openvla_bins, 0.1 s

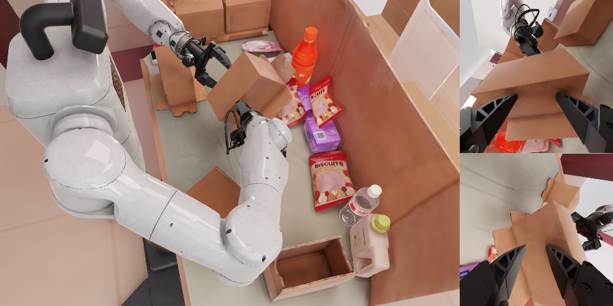R 55 -129 994, -18 -38 91, -57 -71 -41, 38. L -17 -250 1038, 75 65 -9, -44 59 68, 83. Camera 993, 0 -51 -86

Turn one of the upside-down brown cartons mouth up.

131 129 127 130 128 124 112 130 129 127 134 140 125 234
